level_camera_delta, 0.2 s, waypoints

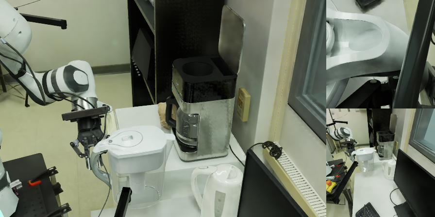R -217 832 983, 19 71 -67, -98 14 -12, 26. Camera 1005, 0 53 85, 100 0 0

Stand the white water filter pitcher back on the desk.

R503542477499508497474
